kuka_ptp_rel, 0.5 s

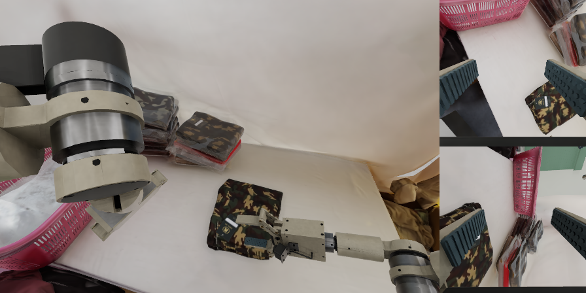R joints -121 -79 -65 94 100 44 94, 692 -52 161, 32 90 -29, 9 28 96, 76. L joints -74 106 16 -57 92 -92 58, 680 173 279, 54 30 -78, 72 -64 26, 76. Base. Camera 408 1 627, 80 0 -60, 0 -100 0

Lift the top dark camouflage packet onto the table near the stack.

SET_base({forward 24.5, left 8.2, turn_left -0.70})
